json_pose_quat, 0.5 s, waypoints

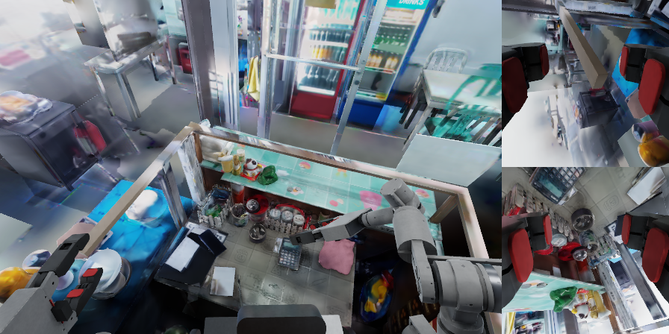R 460 -182 289, 31 50 -81, -55 79 28, 106. L 255 515 539, 93 3 -36, -36 0 -93, 106. Camera -79 59 1241, 70 -2 -71, -2 -100 1
{"right": {"position": [0.460, -0.182, 0.289], "rotation": [0.225, -0.249, 0.918, 0.212], "gripper": 0.106}, "left": {"position": [0.255, 0.515, 0.539], "rotation": [0.408, -0.590, 0.577, -0.391], "gripper": 0.106}}

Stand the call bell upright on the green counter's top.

{"right": {"position": [0.490, -0.129, 0.257], "rotation": [0.202, 0.029, 0.914, 0.349]}, "left": {"rotation": [0.408, -0.590, 0.577, -0.390]}}
